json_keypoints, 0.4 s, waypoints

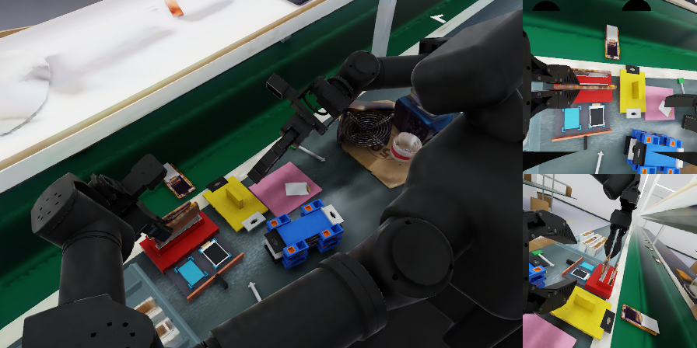R 378 113 155, 3 90 -44, 42 -41 -81, 72. L 433 324 107, 11 -40 -91, -99 0 -12, 9. Camera -56 497 862, 47 -44 -77, -69 -73 0
{"right": {"points": [374.5, 5.1, 207.9, 358.5, 131.5, 191.7, 396.9, 93.6, 117.5]}, "left": {"points": [419.3, 372.0, 216.3, 418.7, 324.3, 105.2, 447.2, 324.4, 108.8]}}

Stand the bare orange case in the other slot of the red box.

{"right": {"points": [374.4, 5.2, 207.9, 358.4, 131.7, 191.8, 397.0, 93.4, 117.2]}, "left": {"points": [425.1, 368.9, 214.0, 429.2, 321.0, 103.6, 449.1, 321.2, 106.1]}}
